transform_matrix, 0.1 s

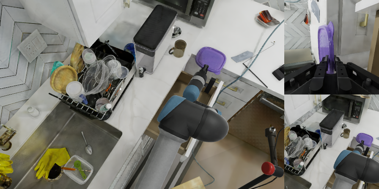R 675 -561 11, 58 -72 -38, -24 29 -93, 12. Camera 162 31 1048, 42 -15 -90, -35 -94 0
matrix: -0.777 -0.240 0.582 0.675 -0.630 0.292 -0.720 -0.561 0.003 -0.926 -0.378 0.011; gripper: 0.012

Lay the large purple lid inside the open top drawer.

matrix: -0.777 -0.239 0.582 0.674 -0.629 0.301 -0.716 -0.559 -0.004 -0.923 -0.384 0.023; gripper: 0.000
